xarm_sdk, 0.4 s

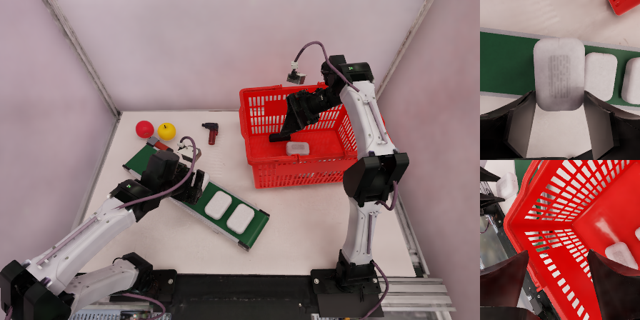R 385 -143 269, 11 76 -64, 69 -52 -50, 78. L 248 155 162, 63 -36 -69, -45 -89 5, 60. Camera -140 -8 872, 56 2 -83, 0 -100 -2
right.set_servo_cartesian([385.1, -143.2, 269.0, -141.6, -35.7, 28.5])
right.set_gripper_position(769)
left.set_servo_cartesian([247.9, 154.9, 162.1, 176.1, -46.3, -23.9])
left.set_gripper_position(586)

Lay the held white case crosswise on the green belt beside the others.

right.set_servo_cartesian([420.8, -176.6, 227.2, -155.8, -44.1, 48.3])
right.set_gripper_position(766)
left.set_servo_cartesian([256.9, 159.9, 124.9, 181.4, -48.7, -34.3])
left.set_gripper_position(188)
